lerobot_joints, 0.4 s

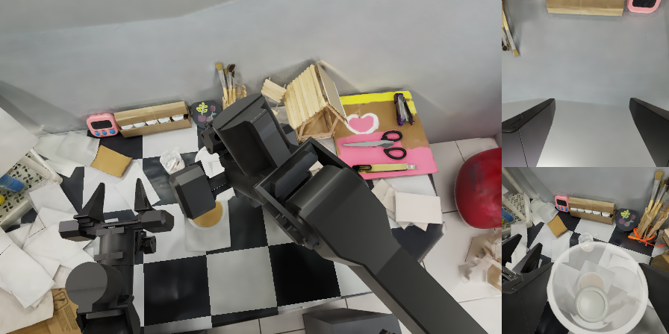R joints 35 92 100 -53 -2 16, 349 27 292, 56 43 -71, 42 -88 -21, 73. L joints -2 75 15 60 1 175, 367 219 182, 100 -3 0, 3 100 -9, 66. Camera 149 4 750, 37 -5 -93, -13 -99 0
{"right_j1.pos": 35.3, "right_j2.pos": 92.4, "right_j3.pos": 100.4, "right_j4.pos": -53.2, "right_j5.pos": -1.7, "right_j6.pos": 15.6, "right_grip.pos": 85, "left_j1.pos": -1.7, "left_j2.pos": 74.8, "left_j3.pos": 15.3, "left_j4.pos": 59.6, "left_j5.pos": 0.6, "left_j6.pos": 174.9, "left_grip.pos": 77}

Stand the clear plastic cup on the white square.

{"right_j1.pos": 35.3, "right_j2.pos": 92.4, "right_j3.pos": 100.4, "right_j4.pos": -53.2, "right_j5.pos": -1.7, "right_j6.pos": 15.6, "right_grip.pos": 84, "left_j1.pos": 0.8, "left_j2.pos": 74.8, "left_j3.pos": 15.2, "left_j4.pos": 59.6, "left_j5.pos": 0.5, "left_j6.pos": 174.9, "left_grip.pos": 79}
